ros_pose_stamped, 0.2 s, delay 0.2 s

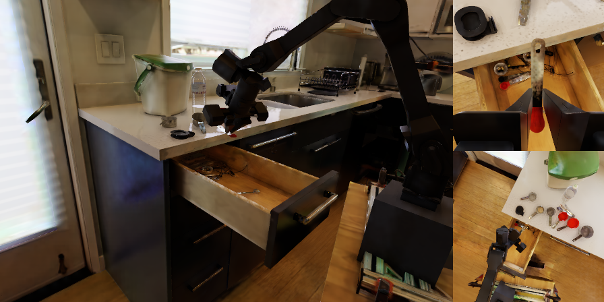R 482 85 50, 52 -18 -84, -31 -95 2, 10. Camera -33 645 269, 64 -69 -35, -72 -70 6
pose: {position: {x: 0.4818, y: 0.0847, z: 0.0499}, orientation: {x: 0.947, y: -0.146, z: 0.280, w: 0.051}}
gripper: {position: 0.0096}

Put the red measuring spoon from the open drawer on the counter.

pose: {position: {x: 0.5244, y: 0.0898, z: 0.0556}, orientation: {x: 0.945, y: -0.128, z: 0.299, w: 0.044}}
gripper: {position: 0.0034}
